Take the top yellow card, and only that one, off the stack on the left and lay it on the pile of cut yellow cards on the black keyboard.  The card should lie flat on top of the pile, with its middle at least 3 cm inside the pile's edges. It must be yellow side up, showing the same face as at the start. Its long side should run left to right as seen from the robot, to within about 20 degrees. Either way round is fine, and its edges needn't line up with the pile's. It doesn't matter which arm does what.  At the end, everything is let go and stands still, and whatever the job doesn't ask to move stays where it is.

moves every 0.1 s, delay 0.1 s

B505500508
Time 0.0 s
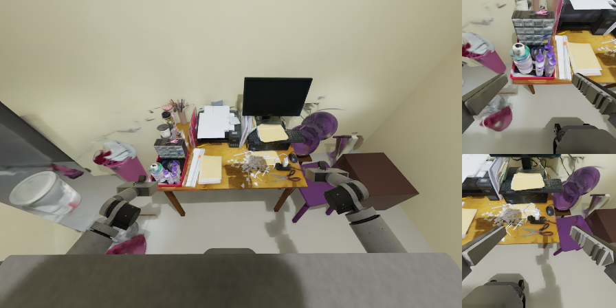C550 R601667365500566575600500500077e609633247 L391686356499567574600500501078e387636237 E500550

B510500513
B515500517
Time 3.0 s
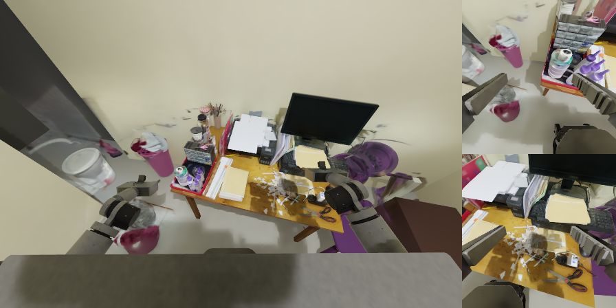C550 R603667368499566575600500501077e613633250 L393686357498567574600500502078e391636237 E500550

B520501521
B520501521
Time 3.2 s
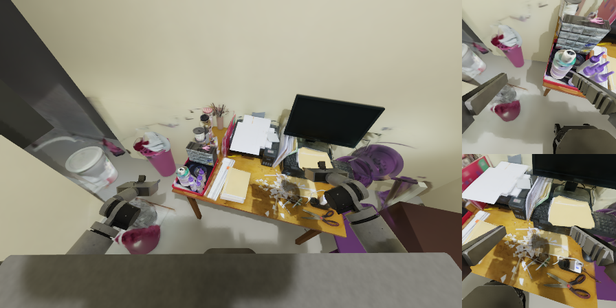C550 R603664367500566575600500500077e611630249 L393683359499567574600500501078e389632239 E500550

B521501521
B521500521
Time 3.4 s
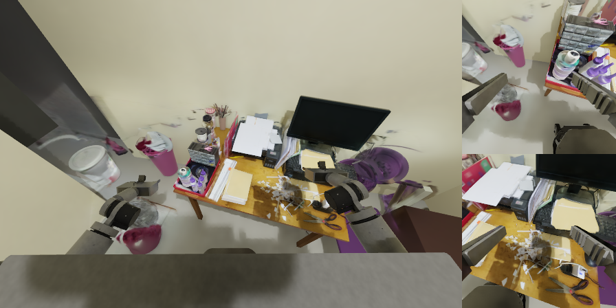C550 R604665368500566575600500500077e613631250 L394684359499567574600500501078e390633239 E500550

B521500522
B521500522
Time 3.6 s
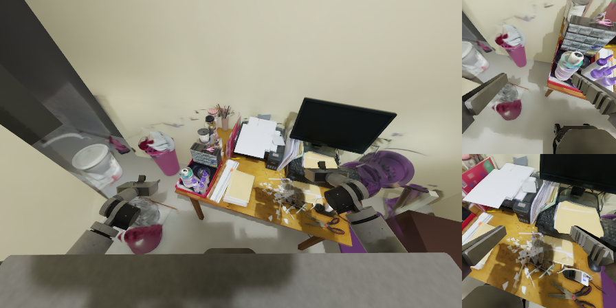C551 R605669365500566575600500500077e614635247 L395688356499567574600500501078e391637236 E500550

B520500522
B520500521
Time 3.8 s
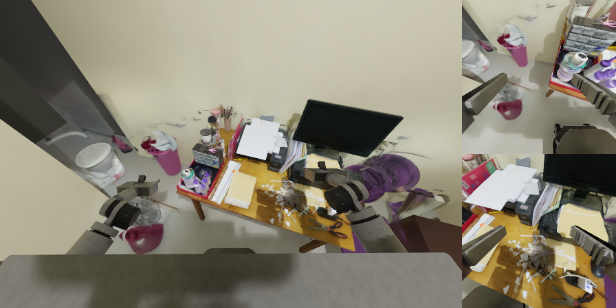C550 R602665368500566575600500500077e611631250 L392685359499567574600500501078e388634239 E500550

B520500521
B521500521
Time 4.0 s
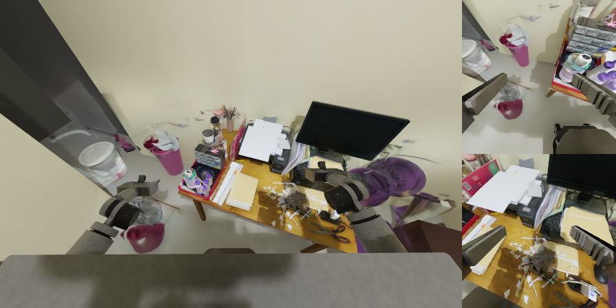C550 R604666368499566575600500502077e614632250 L394685356498567574600500503078e392634236 E500550

B521500521
B521500522
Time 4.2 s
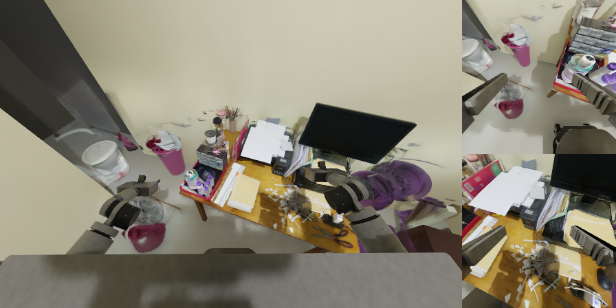C550 R605663364499566575600500501077e614629246 L395682353498567574600500502078e392631234 E500550

B521500522
B521500522
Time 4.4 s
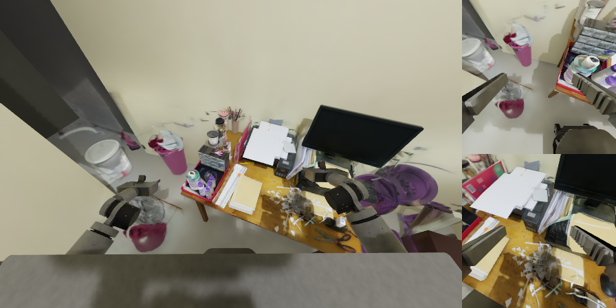C551 R603667368500566575600500500077e613633251 L394686358499567574600500502078e390635239 E500550

B521500522
B521500521
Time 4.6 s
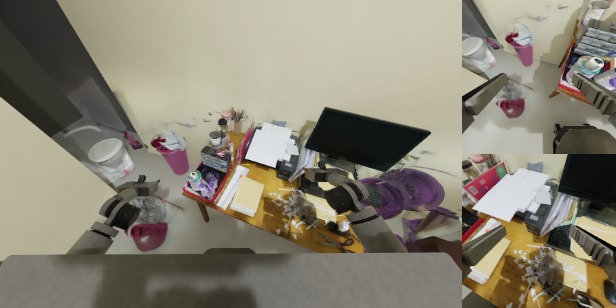C550 R604666371498566575600500502077e616632253 L395685357497567574600500503078e393634238 E500550

B520500521
B520500521
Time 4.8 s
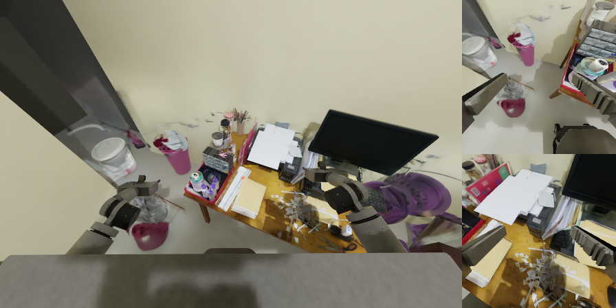C550 R606671370499566575600500502077e617637252 L397690357498567574600500503078e395639237 E500550

B520500521
B520500521
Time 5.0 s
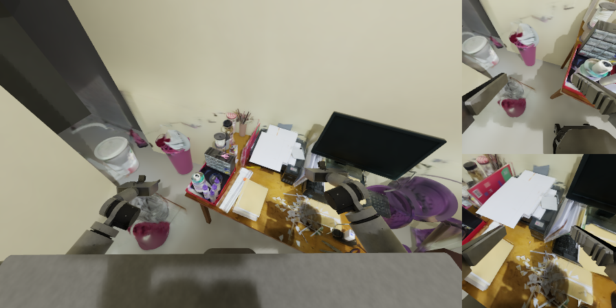C550 R604666366499566575600500501077e613632249 L394685356498567574600500502078e391635236 E500550

B521500521
B521499521
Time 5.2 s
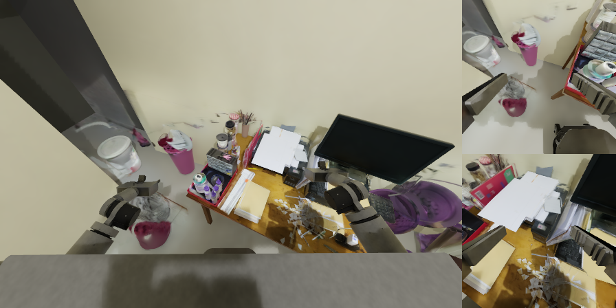C550 R606667368500566575600500501077e615633250 L396686358499567574600500502078e393635238 E500550

B521499521
B521499522
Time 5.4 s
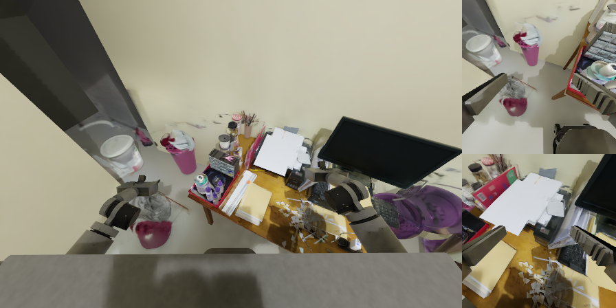C550 R605665371499566575600500501077e615631254 L395684360498567574600500502078e393633240 E500550

B521500522
B521500522
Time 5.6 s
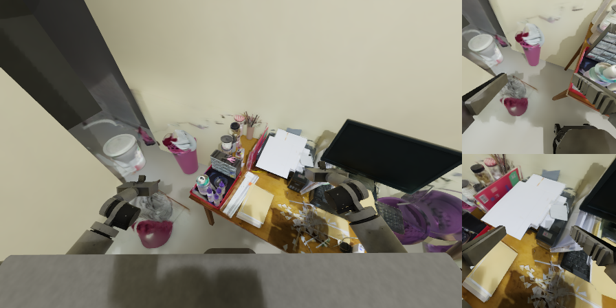C550 R602666365500566575600500500077e611632247 L392685356499567574600500501078e388634236 E500550

B521500521
B520500521
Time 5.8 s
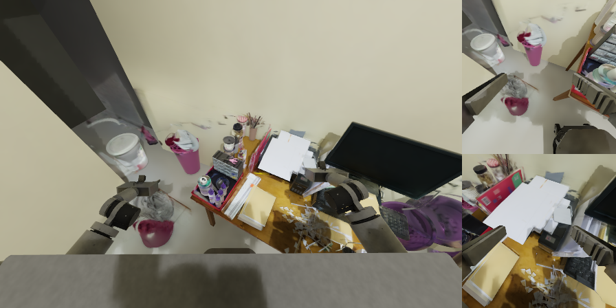C551 R601669364500566575600500500077e610635246 L392689355499567574600500502078e388638235 E500550

B520500521
B520500521
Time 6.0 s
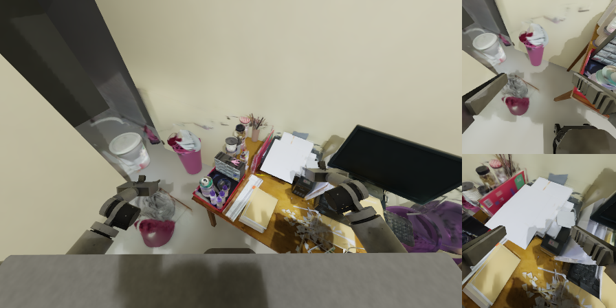C550 R601666365499566575600500501077e611632248 L391685355498567574600500502078e388634235 E500550

B521500522
B521500522
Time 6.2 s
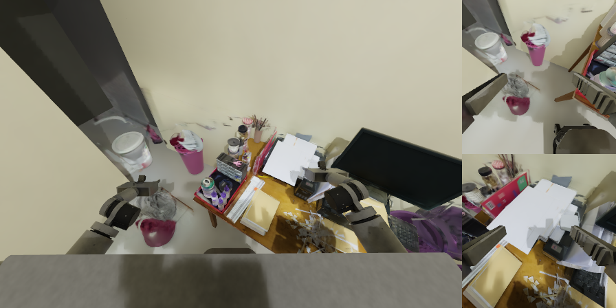C551 R601669367500566575600500501077e610635250 L391688357498567574600500502078e388637237 E500550

B516499516
B511499510
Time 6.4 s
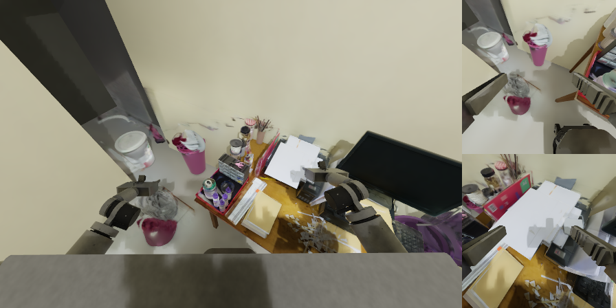C551 R601669367500566575600500501077e610635249 L391688357499567574600500502078e388637237 E500550

B506500505
hold
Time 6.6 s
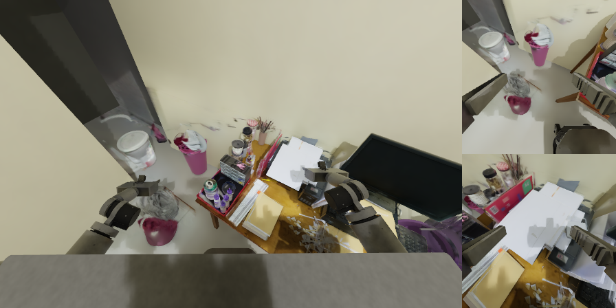C550 R602666365501566575600500499077e610632247 L392685359500567574600500500078e387634239 E500550

hold
hold
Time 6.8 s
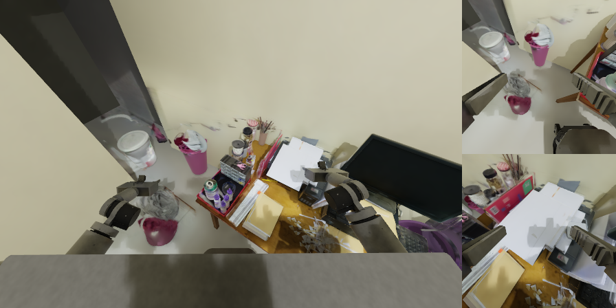C550 R602666365501566575600500499077e610632247 L393685359500567574600500500078e387634239 E500550

hold
R494514489494502508500
R487528478489505516500
R484533475487506519500
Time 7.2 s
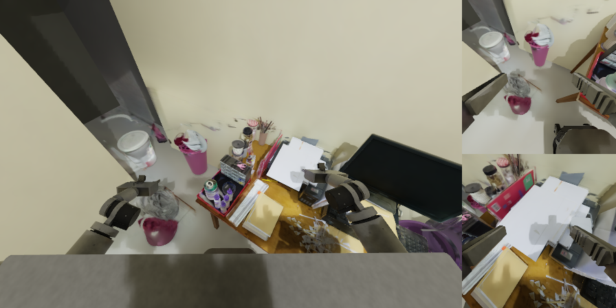C550 R600671361495572570599511495077e609632246 L393685359500567574600500500078e387634239 E500550

R484533475487506519500e517498497
R484532474487505518500e521497497
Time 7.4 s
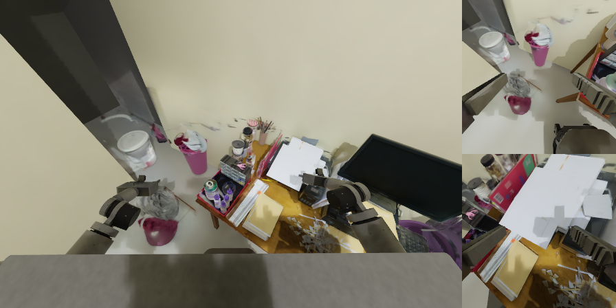C550 R597677357490576564597522490077e610632246 L393685359500567574600500500078e387634239 E500550

R486533474487504517500
R485533475487506519500
